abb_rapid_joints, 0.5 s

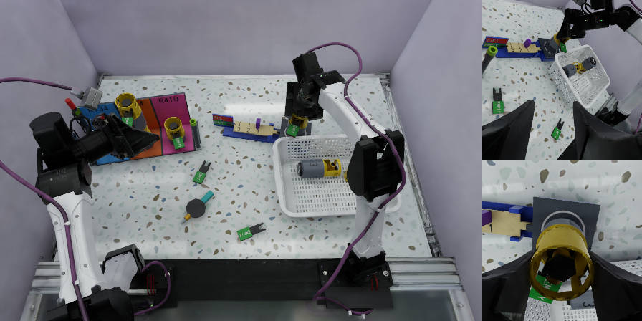R joints 17 118 107 -51 10 19, 461 -176 137, 48 -2 -88, -8 -100 -2, 56. L joints 20 53 59 -28 65 -20, 257 229 336, 68 -72 -17, -48 -61 63, 45. Camera -165 19 967, 49 -1 -87, -1 -100 0
T_ROB_R: MoveAbsJ [17.0,117.6,106.9,-51.4,10.4,19.2], vmax, fine, tool0;
T_ROB_R: g_MoveTo 56.0;
T_ROB_L: MoveAbsJ [19.9,53.3,59.2,-28.2,64.6,-19.6], vmax, fine, tool0;
T_ROB_L: g_MoveTo 45.2;

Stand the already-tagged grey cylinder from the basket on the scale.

T_ROB_R: MoveAbsJ [19.9,124.6,118.2,-63.0,23.0,44.6], vmax, fine, tool0;
T_ROB_R: g_MoveTo 42.5;
T_ROB_L: g_MoveTo 44.9;
